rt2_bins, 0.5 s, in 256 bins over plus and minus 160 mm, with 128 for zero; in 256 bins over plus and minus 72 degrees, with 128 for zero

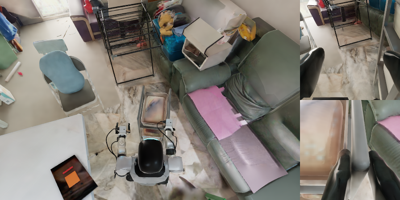R 359 -145 789, 89 -10 -44, -11 -99 0, 16. L 341 207 771, 98 3 -18, 1 -99 -13, 72. Camera -172 5 1941, 53 -1 -84, 0 -100 1

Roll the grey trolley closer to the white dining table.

0 127 129 128 128 128 128 255 128 128 128 128 128 128 0
